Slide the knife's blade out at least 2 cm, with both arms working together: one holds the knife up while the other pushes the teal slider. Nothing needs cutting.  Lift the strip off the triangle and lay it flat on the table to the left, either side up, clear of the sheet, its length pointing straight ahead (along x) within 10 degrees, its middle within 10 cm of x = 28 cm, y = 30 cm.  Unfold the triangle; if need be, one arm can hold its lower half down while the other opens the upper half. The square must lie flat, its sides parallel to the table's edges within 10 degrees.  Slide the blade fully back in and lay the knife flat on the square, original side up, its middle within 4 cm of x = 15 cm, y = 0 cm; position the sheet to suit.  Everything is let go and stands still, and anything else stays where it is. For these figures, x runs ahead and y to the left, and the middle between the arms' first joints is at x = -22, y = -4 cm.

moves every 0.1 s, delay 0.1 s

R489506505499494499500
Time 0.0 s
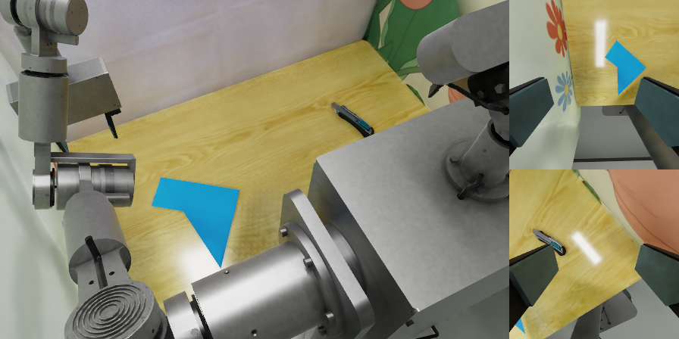C557 R617704433490595528595518474082e616689382 L425669375502600498591499542082e428643335

R479514508497488497500
R469520511495482495493
R461524515494478494493e511499510
R459526516494478494493e514497517
R463526516494478493495
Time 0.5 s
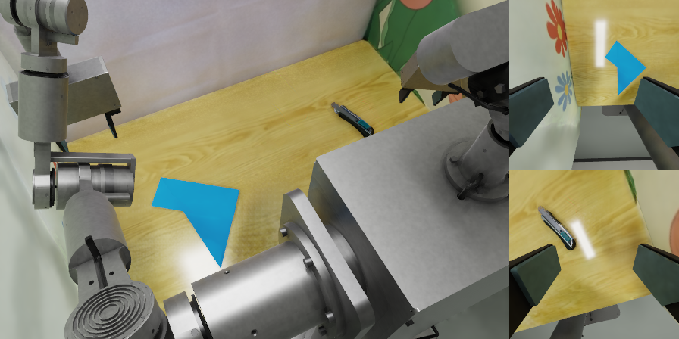C557 R598714440489598517599510508075e616687386 L425669375502600498591499542082e428643335

R462525516495477494493
R461524516495477494494
R462525516494478493492e498478531
R462524517495478493494e495471535
R471519515496482495495
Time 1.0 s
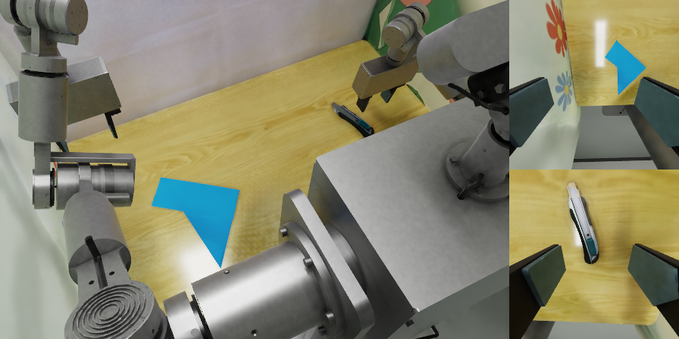C557 R576726448494600505588503548066e615680397 L425669375502600498591499542082e428643335

R477514513497487496500
R485510508498492497500
R493506503498495497500
R497502502e501491508
R502501501
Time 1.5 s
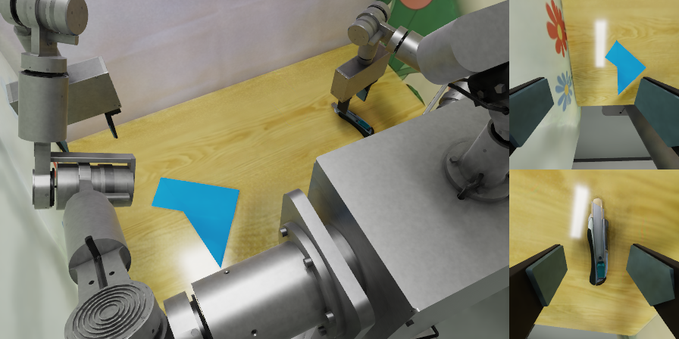C557 R566732453499600500576501565063e608668405 L425669375502600498591499542082e428643335

R503502500
R502501499
R502501499
R502501499
hold
hold
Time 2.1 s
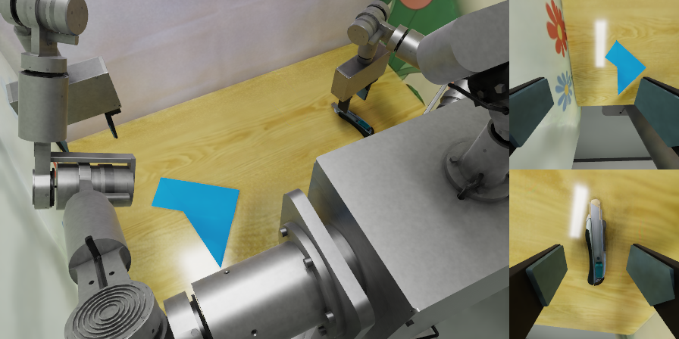C557 R566732453499600500576500565063e609667406 L425669375502600498591499542082e428643335

hold
R499506502
R498511503500499500500
R498511503
R499508503500498500500
R500507502
R500508503
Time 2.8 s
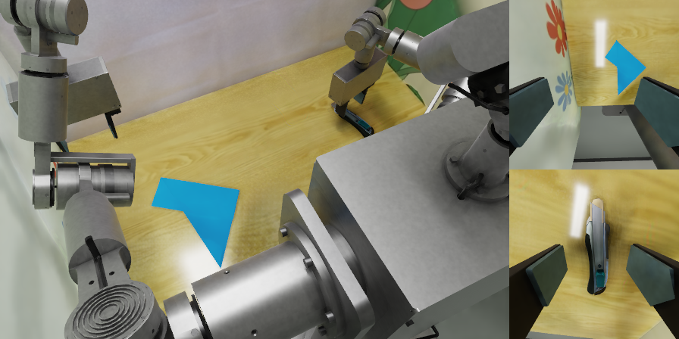C557 R565738454499600500575501566063e609666408 L425669375502600498591499542082e428643335

R500507503
R500506502
R500506502501499500500
R500506502
R500506501
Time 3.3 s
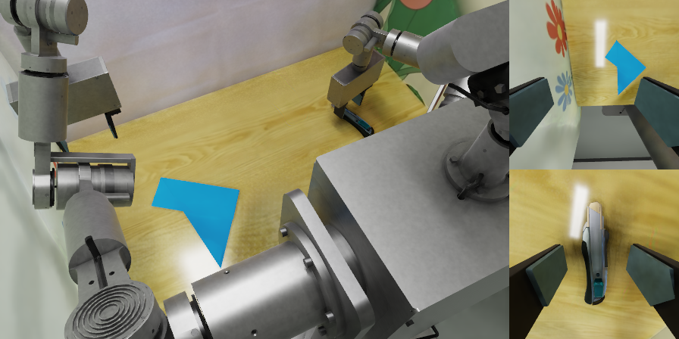C557 R565741455499600501575501566063e609664409 L425669375502600498591499542082e428643335

R501504501
R501504501500499499500e501491506
R500502501e501491506
R503501503
R500503501
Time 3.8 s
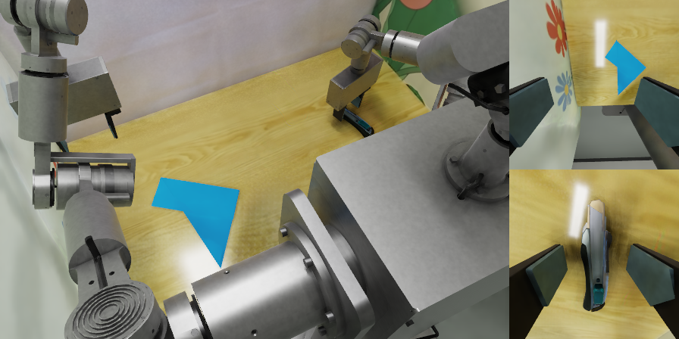C557 R565743455500600501574500567063e609661411 L425669375502600498591499542082e428643335

R500504500
R501503500
R500502500
R500502500
R501502500
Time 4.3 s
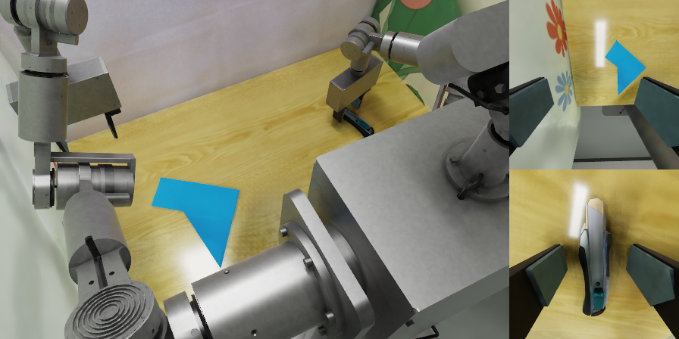C557 R564745455500600500574500567063e609660411 L425669375502600498591499542082e428643335

R501502500
R500503500
hold
Re501494504
R500502501e501494504
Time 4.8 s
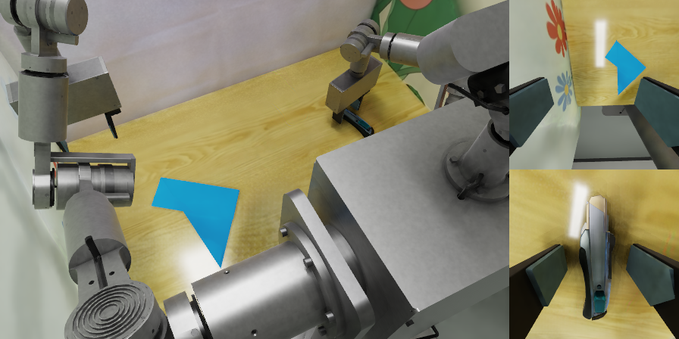C557 R564746455499600500574501567063e609660411 L425669375502600498591499542082e428643335

R502502502
R501502500
R500502500
hold
R500501500500500500460
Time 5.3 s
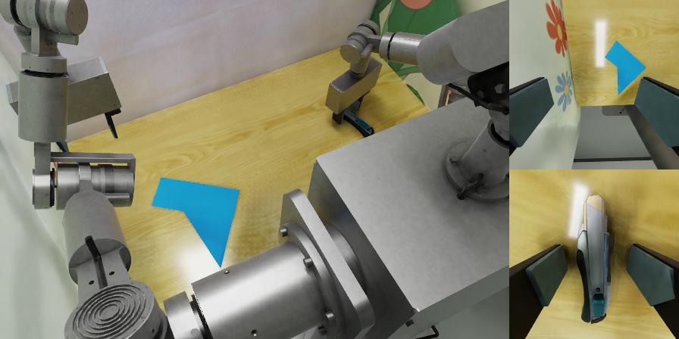C557 R565747455500600500574500567063e608658412 L425669375502600498591499542082e428643335

R501501500500500500460
R501500500499499500460
R500500500499500500468
R500500501500500500469
R500500500500499500469
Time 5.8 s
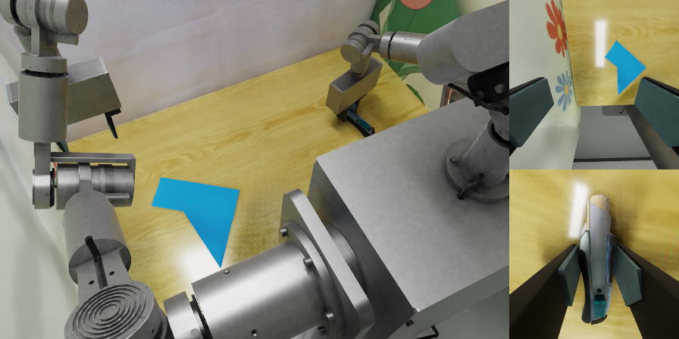C557 R565747455500600500575500566033e609657413 L425669375502600498591499542082e428643335

hold
hold
hold
hold
hold
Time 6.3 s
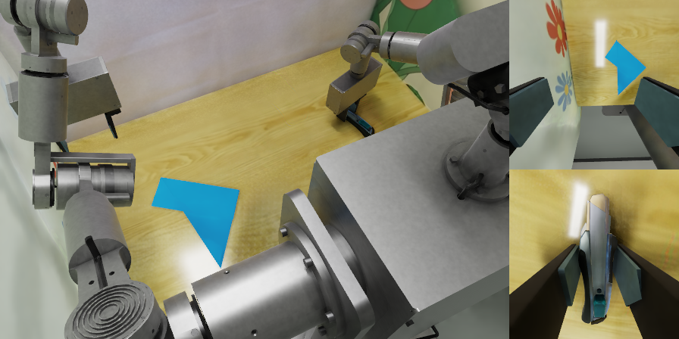C557 R565747455500600500574500567033e610657414 L425669375502600498591499542082e428644335

R499487499
R499474498
R492477489500512500490 L513508501499492497492
R483485477500523500490 L526517502498484494492e510513501
R477492468500527500490 L539525502496477491483e516522500
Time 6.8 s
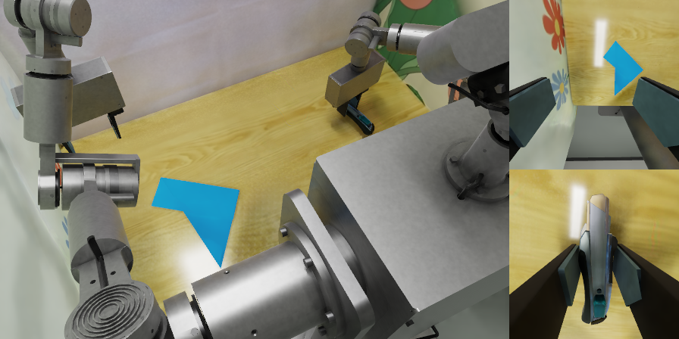C557 R561738450500600500585500552033e613656415 L431673376507600498584495553076e433648335

R475497465500529500490 L546530502495472489486
R474498464500530500490e486516483 L549532503496471488481
R474497463500530500490e484517480 L550533503496470488485
R472498460499530501490 L551533502495470488481e527534489
R473498461499529501490 L551532502495471488485e523534485
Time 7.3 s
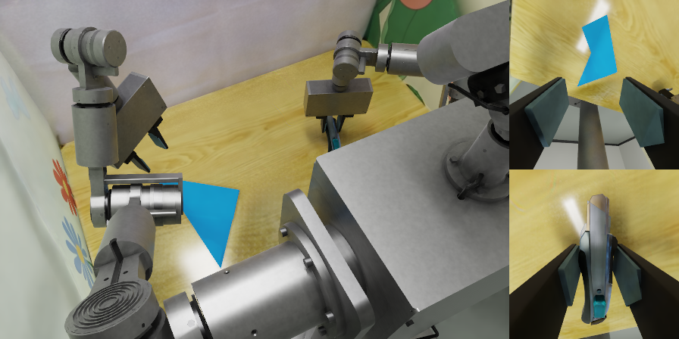C557 R548736431500600501600500494033e607661408 L458690378530595500538488591042e449664334

R473498462499529500490 L548533502495471489481
R473497462500530500490 L549533502495471488485
R473497461500530500490 L551532502496471488481
R473497461499530500490 L551532502496470488485e532533468
R473497462499529500490 L547531503495472489483e525529467
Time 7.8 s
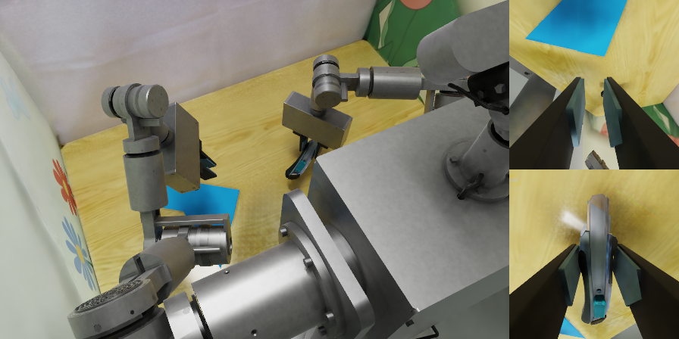C557 R534734411500600500579500438033e596662399 L484707381546587516479493598013e466681324

R474497462500529500490 L544531502495475490487
R478497468500524500490 L540524505498486494500
R484498477501518500490 L533519507499498498500e504506491
R490498487501513500490 L525513508e491503497
R495499493501507499490 L516512506
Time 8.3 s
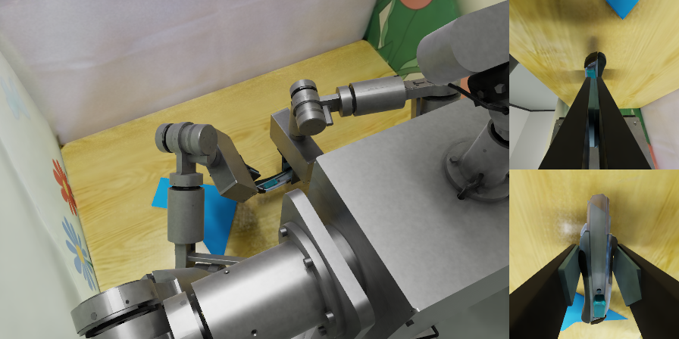C557 R523733395499600499547500412033e587655394 L503718385550584524458500591000e475689314

R499500497500503499490 L511507505
R500499503 L507504502e486501500
R501501500 L503501501e484501500
hold
hold
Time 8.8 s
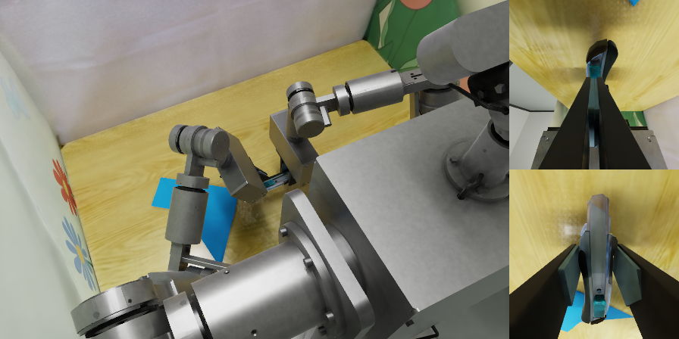C557 R523733395500600500544500410033e585651395 L506721386549584523457500590000e472690313

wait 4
L504505502
L508509503
L508509503e488500500
L508510503e482500500
L507511503
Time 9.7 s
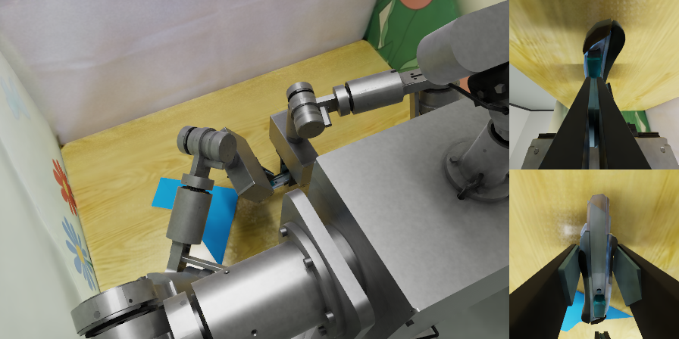C557 R523733395500600499544500410033e585651395 L510724388550583524457500590000e470690313

L505509502
L502506500e485499500
L500505499e479498501
L498505499
L503503502
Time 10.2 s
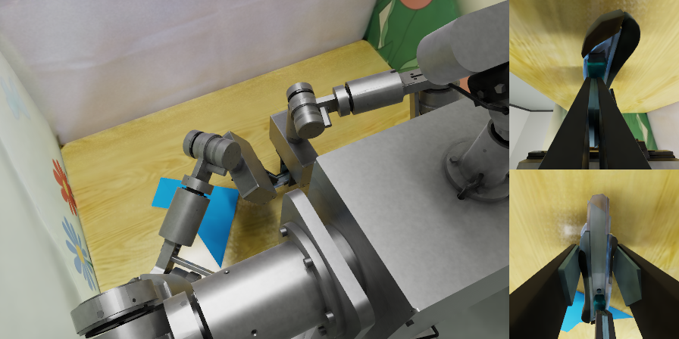C557 R523733395500600500543500410033e585651395 L512728388550583524458500591000e464689314

L508502504
L509501504e494496506
L509501504e492495507
L507502503
L508501504
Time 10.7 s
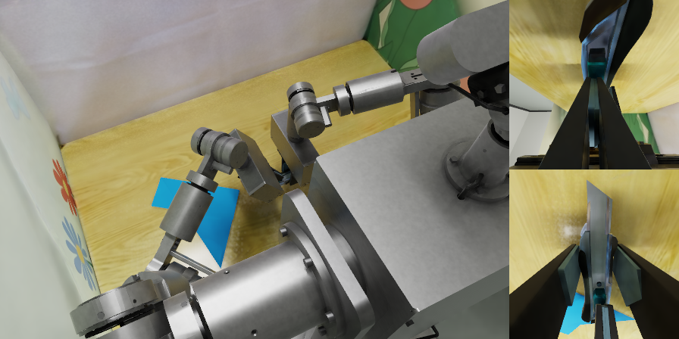C557 R524733396501600500543500410033e585651395 L516728391550583524457500590000e463688316

L508501504
L508501504
L506500503
L502500501e494497503
Le493498502
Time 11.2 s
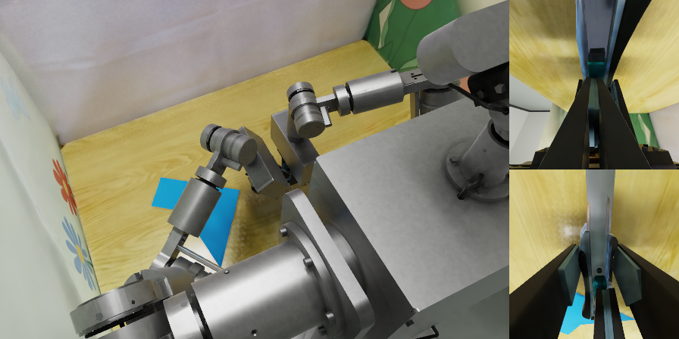C557 R524733396501600500543500410033e585651395 L519728392550583524457500590000e465687318

L498497500
L500493500
L498490499
L496487498
L495489498
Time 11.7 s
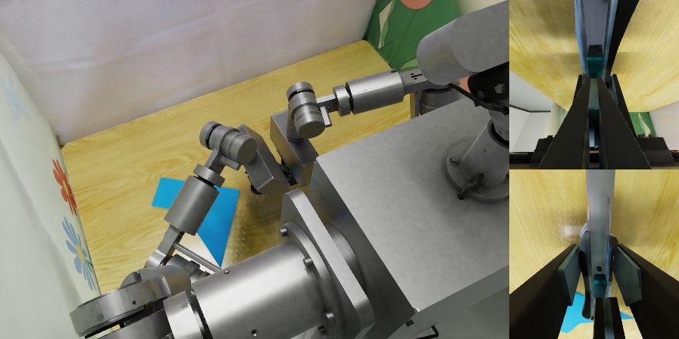C557 R523733395500600500543500410033e585651395 L518725391549584523458500591000e463686318

L495491498
L495491498
L497495499
hold
hold
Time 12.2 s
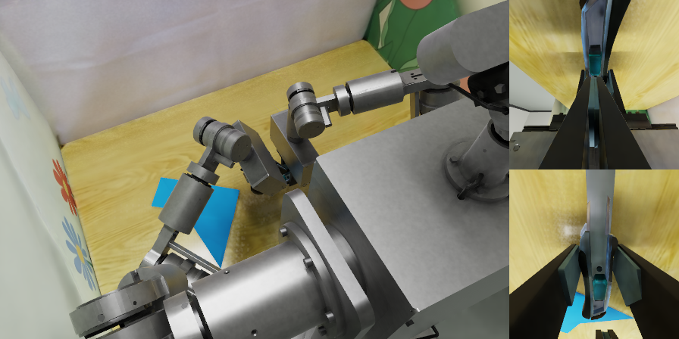C557 R523733395500600500543500410033e586651396 L516722391549584523458500591000e461685319

hold
R511502507500493500490 L492502495500509505514
R522503514500486500490 L484502490500518510508
R533505521500481501490 L476502486500526514508
R541507527499477501490e544520528 L471502483501532516505
R543508527499476500490e545521522 L469502483501533517512
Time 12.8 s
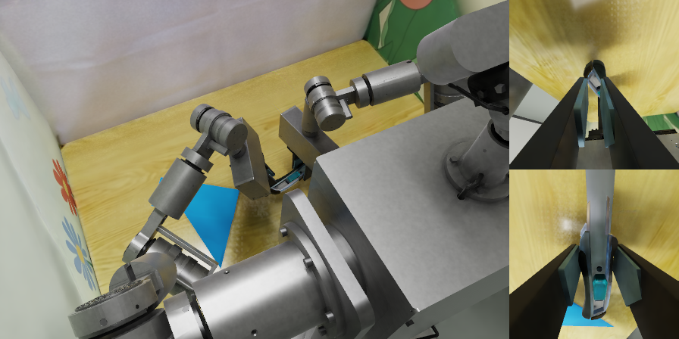C557 R536735404499600500568500427033e599654406 L507723384538592506495495600014e455678325

R542508524499476501490 L468504483501534518509
R543508526499476500490 L470505485501534515512
R544508528499475500490e543513512 L472506485500535513509e502495505
R537509524500477501490e537515505 L473507487500536507512e501502499
R532511518499481500490 L476509488498537499509
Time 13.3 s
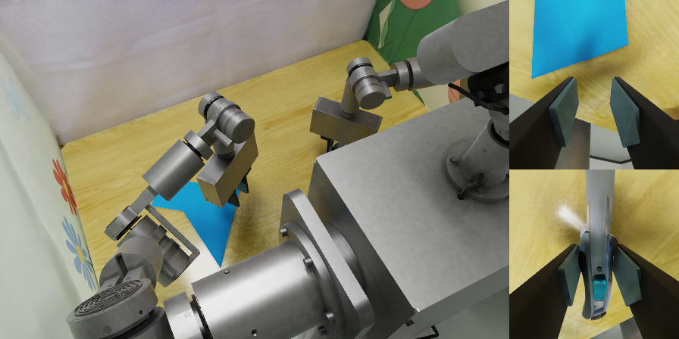C557 R556738416499600498593500463033e618661415 L492725376512599492555500583034e450671331

R521513511499490499490 L473511489497537498512
R509514505 L473511491498537499509e494501497
R503513501e503512492 L478510492498530499508e502507495
R501511500e501513491 L485509493498523498505
R500508499 L490505496499516499500
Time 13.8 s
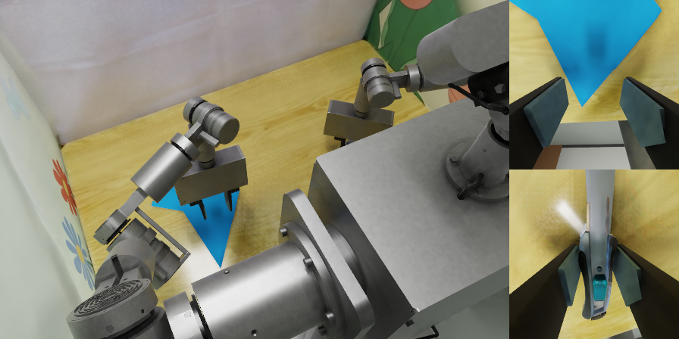C557 R563746421500600497597499475033e626665415 L479731370506598480596500528053e446671329

R500505500 L493503498499509500500e507507497
R500503500 L497501499500504500500e509508497
L502501498
R500500499500500501529
R500500500500500501529
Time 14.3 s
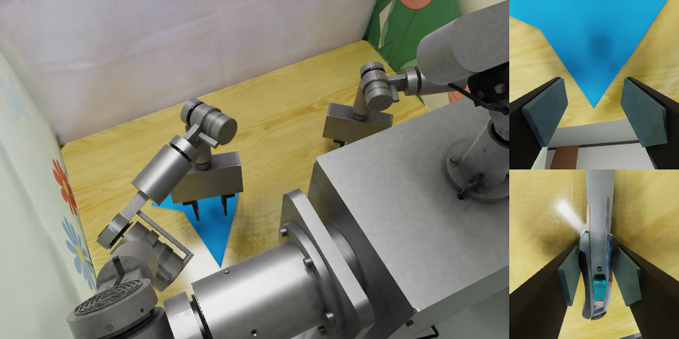C557 R563747420499600497597500476036e625667413 L477732369504598480598500521053e447673328

R499500500500500500521
hold
hold
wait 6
R500497500 L502503495
R500493500 L502505489499500500500
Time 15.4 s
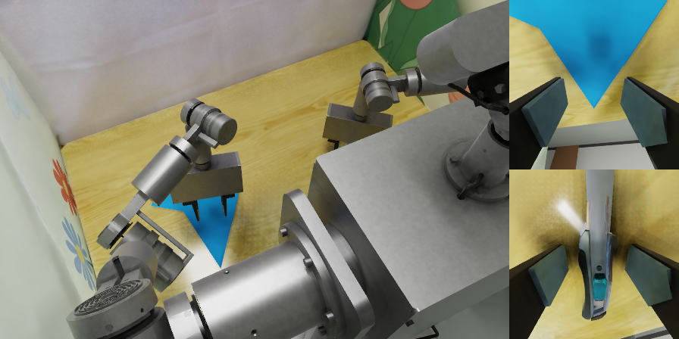C557 R563747420499600497597500476061e626667414 L477732368505598480598500521053e447674327

R500492500 L502506487
R500493500 L502505489e510514490
R500493500 L502505489e513516489
R500493500 L506506488499500499500
R500492500e500504497 L504506487
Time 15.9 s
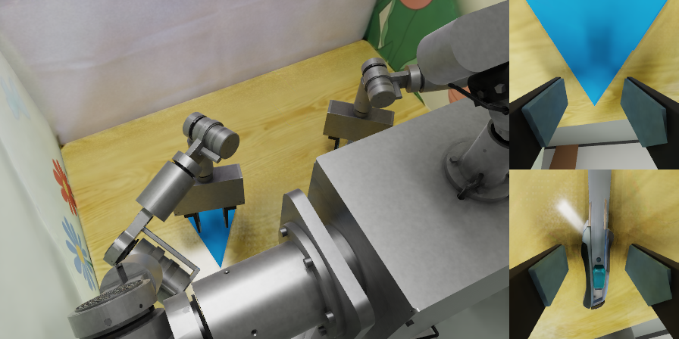C557 R563743420499600497597500476061e626666414 L478735362504598478598500521053e449679322

R500492501e500504497 L502505487499500500500
R499493499 L502506487
R500492500 L503506488499500500500e509512489
R500495500 L502504491e511510491
R499496500 L503504492
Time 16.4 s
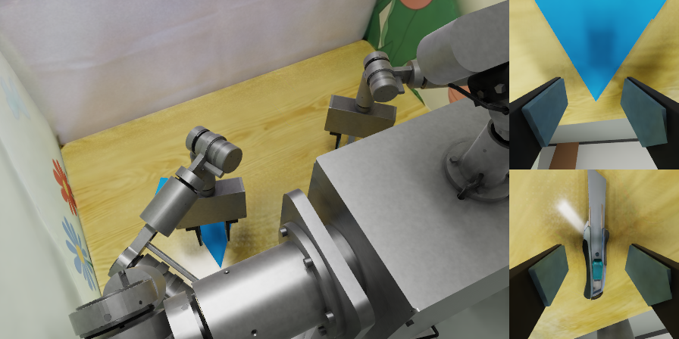C557 R563739420499600497597500476061e626666414 L479738356504597477598501521053e451684317

R500496500 L502505490499500499500
R500496500e499504497 L502505489
R500496500e498505496 L502505490
R499497499 L502505491e509508491
R500497500 L502504492499500500500e510507492
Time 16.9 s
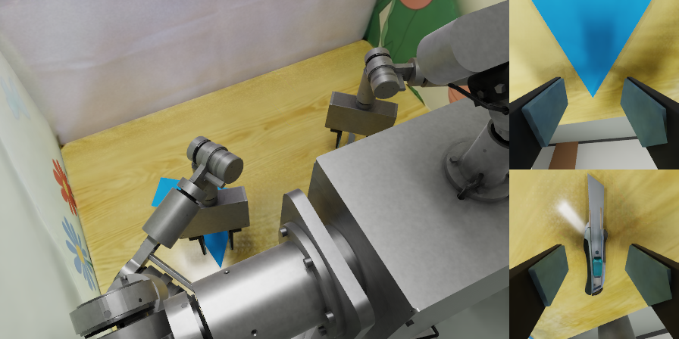C557 R563737420499600497597500475061e626667414 L480741351504597476598501521053e453687313

R500497500 L502503493
R500498500 L502503493
R500498500 L501503494
R500498500 L501504496
R500498500 L501504498
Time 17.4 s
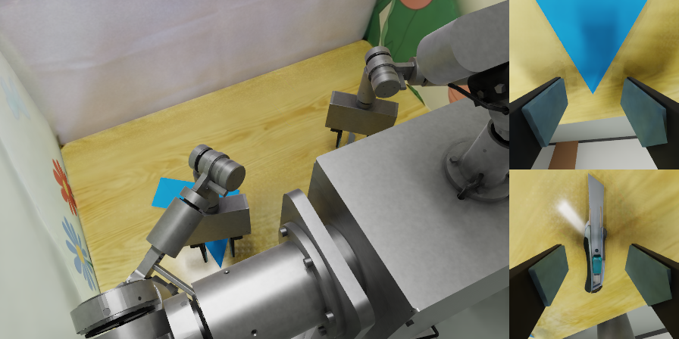C557 R563736420499600497597500476061e626667414 L482742348505597475598500521053e455689310

R500498500e498505496 L500504498499500500500e507503497
Re498505495 L500504498e508503497
R499499498 L502503498
L501503498
R500499500 L500503498
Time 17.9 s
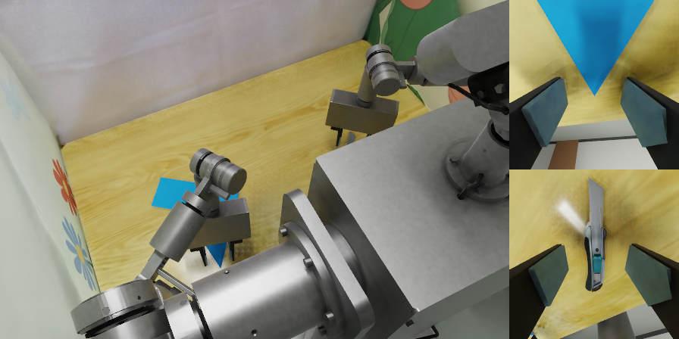C557 R563735420499600497597500475061e626668413 L482744347505597475598501521053e456691309

hold
L500502500
L500502500
L500502500
L500502500
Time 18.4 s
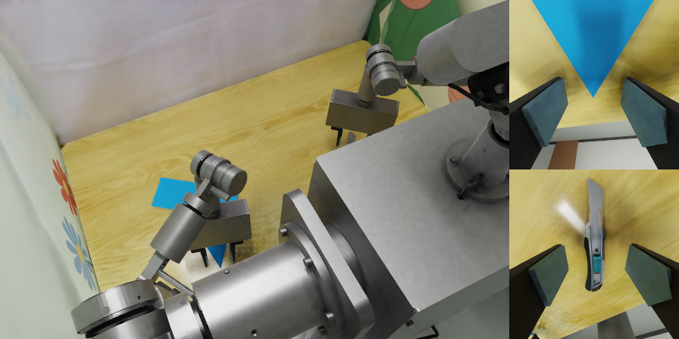C557 R563735420499600497597500475061e626668413 L482745347505597475598500521053e456691308

L500502500
Re498504496 L500503500e506502498
Re498505496 L500502500e506502498
L501502500
L500502500
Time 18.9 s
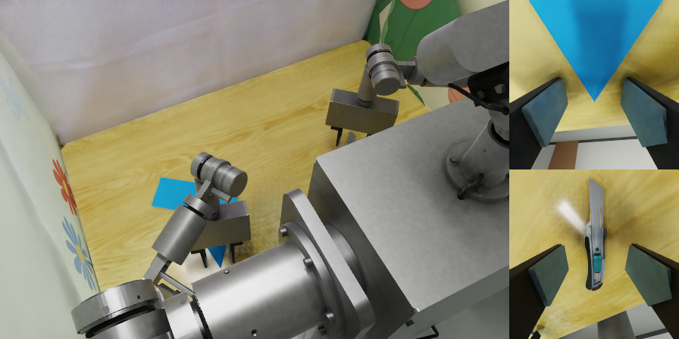C557 R563734420499600497597501475061e626668412 L481746346505597475598501521053e457691307

L500502500
hold
L500500500500500500482
L501499500500500500482
L500500500500500500477
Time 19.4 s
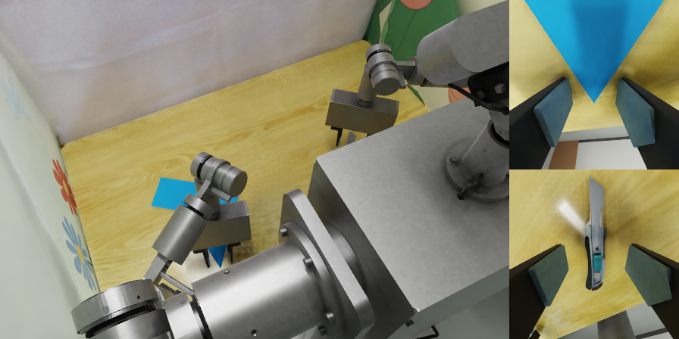C557 R563734420499600497597501475061e626669412 L482747347505597475598500521038e458691307

L500500500500500500482
L500500500500500500492
L501500500500500500493
L500500500500500500493
L500500500500500500493
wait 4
L507499498500503500490
L515498497500506500490
L528499495500512500504
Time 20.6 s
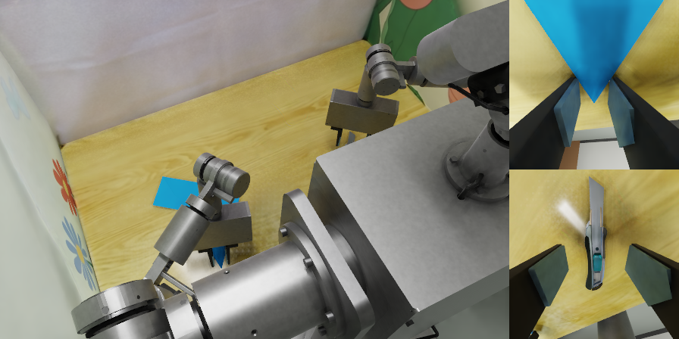C557 R563734420499600497597501475061e626669412 L485747346504597475599500517027e460691308

L539499494500516500500
L535500496500514499490
L529500498500512499490
L518499499500508500504e522501500
L511499500500505500500e520502497
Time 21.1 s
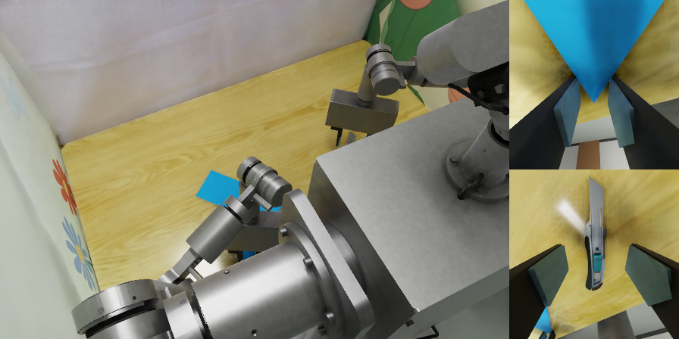C557 R563734420499600497597501475061e626669412 L500747344497597474600501492027e469691311

L507500499500501499523
L502500499500500500523
L500500500500500500512
hold
hold
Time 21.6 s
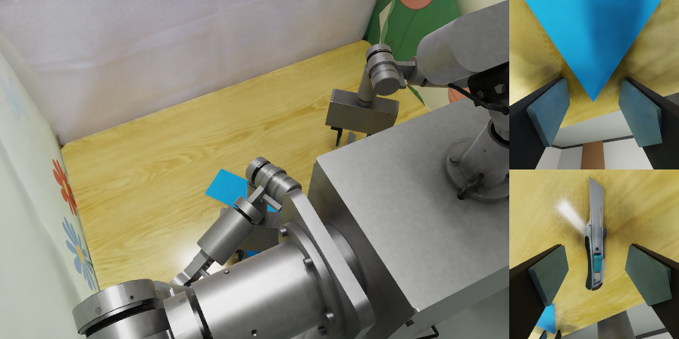C557 R563734420499600497597501475061e625669412 L502747344498597474600500491049e473692311

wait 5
L500488501
L500475501
R488499493499508500494 L495478519504504498500
R476498486498516501494 L488484536507507497500
R459497477497526503484 L481491546509508497500
R448496470495535504486 L479496552511510496500
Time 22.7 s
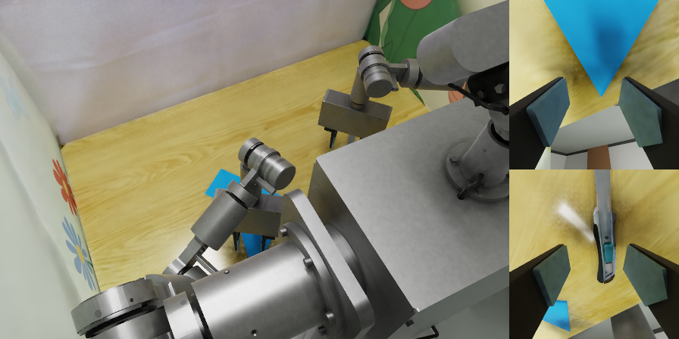C557 R553734415496600495588501452049e618670407 L498737357500599483598497482049e469687317

R445497466494536504481e461506470 L478497552511510496500
R445499467495535505485e463505469 L479497553511509496500
R447500466494532513483 L477496553510510496505
R452501471494530520487 L477496552510510496505
R454504471493530521484 L481497544509507497500
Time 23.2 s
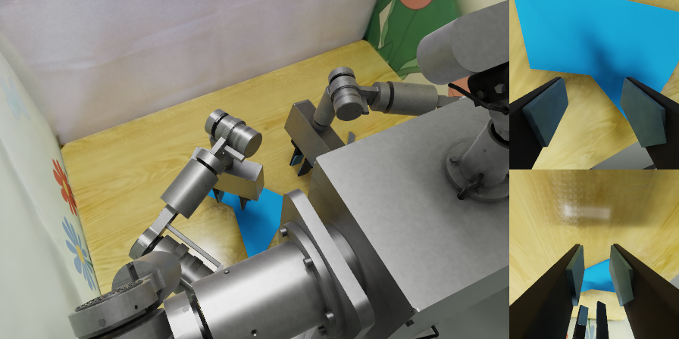C557 R524733398470595493538506408022e606675392 L486736386507600503592494462054e458679326

R455506470493530521488 L485497534507506498500
R464506475494524517492 L490498522504504498500
R473505479495518513495e505513476 L494499513502502499500
R482503487497513509493e504506489 L497499506
R490503492499507505500
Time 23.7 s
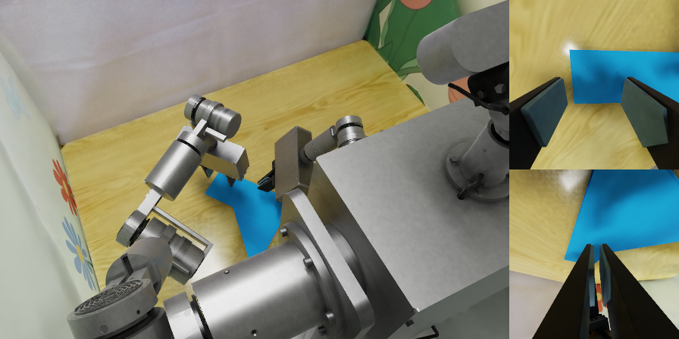C557 R506734387443582502498501400002e609686378 L481735396510599509589495456054e454673330

R496502497499503502500
R500501498
hold
hold
R497503501 L497504502500500499495
R495507501 L495508503500500498495
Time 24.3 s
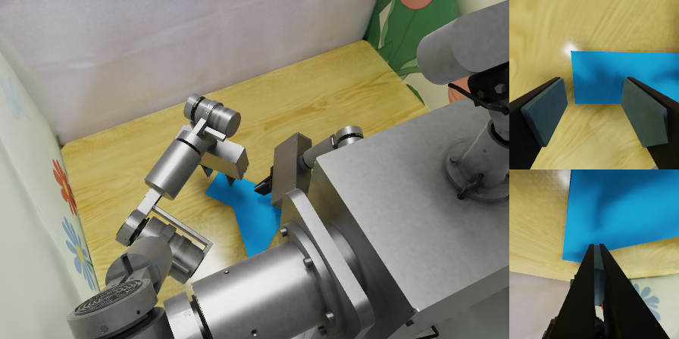C557 R504736386441581504493500400000e609686377 L481736397511599510589494455052e454673330

R495507501 L494508502
R495507500e497494511 L495507502499500499500
R497504500e499494514 L497504502
R499504503 L497504502500500499492
R498505501 L497505501500501499492
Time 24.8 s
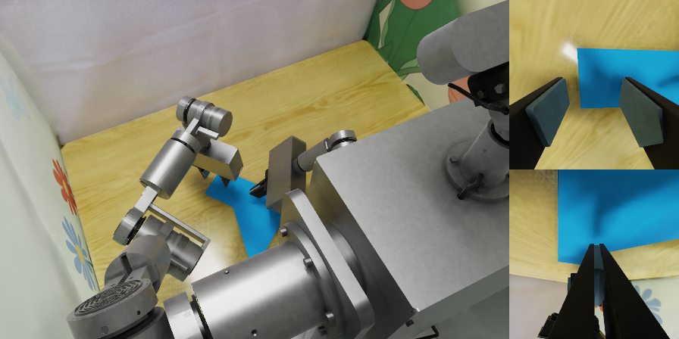C557 R502738386441580504493500400000e608684380 L479739398513599509589492455046e453672331

R498505500 L497505501e495495503
R498505500e499495509 L498505501e495495503
R498504500e499494512 L496505501499500500500
R499504503 L497504501
R499504501 L498503501
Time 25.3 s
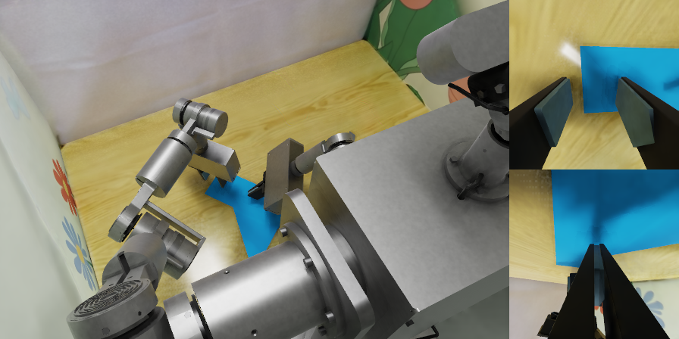C557 R500741386441580504493500400000e607683382 L477742398514599508589491455043e451671331

R499503500 L499503501
R499502500 L499503501500500499500
R499503500e499495509 L499503500
R499502500e499494511 L499502500
R500502501 L500502500
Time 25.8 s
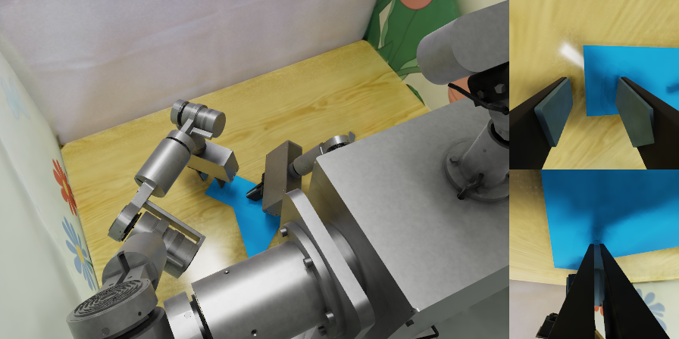C557 R500742386441580503494499400000e606682383 L476743399515599508589490455043e451671331

R500502500 L500503499
R500502500 L500502499
R500502500 L500502500
R500502500e500495508 L501503500
R500502500e499495510 L501502499
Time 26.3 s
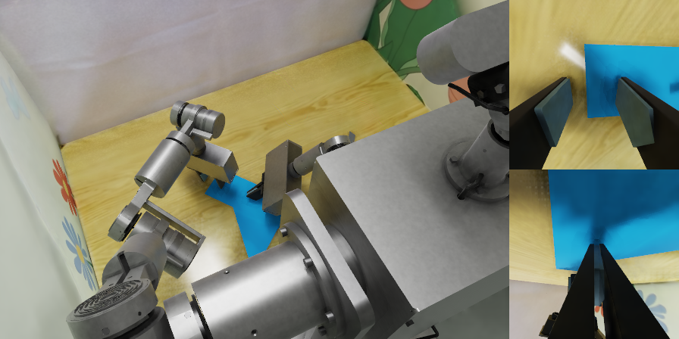C557 R500743386441580504493499400000e606681385 L476744399515599508589490455043e451671331

R501502502 L501502499
L501503500
L501502500
L501502499
L500502499
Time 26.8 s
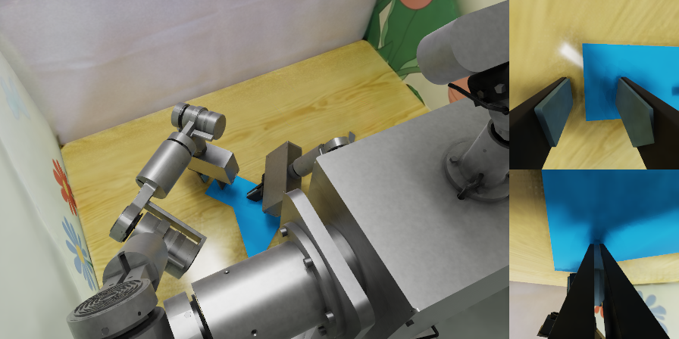C557 R500744386441580504493500400000e606680387 L477745399515599508589490455043e452671331

Re499496507
Re499496507
hold
hold
hold
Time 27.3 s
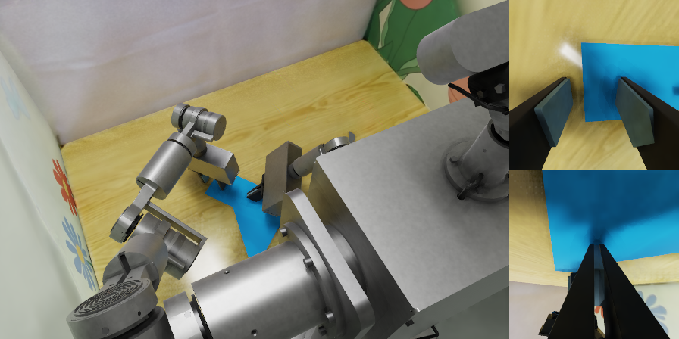C557 R500744386441581504493499400000e606679388 L477746399515599508589490455043e452671331

hold
R500502500 L503502499
R500505500 L506504498499501500500
R500504499 L506503497
L506501497
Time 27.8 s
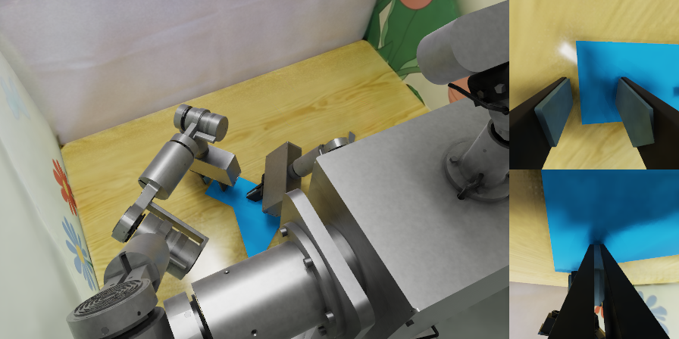C557 R499745386440580504493500400000e606679388 L478747398514599507589490455043e453672331

L505500497
L504500498
Re499495507 L504498498
Re499494508 L503495498
L503491499500500499500
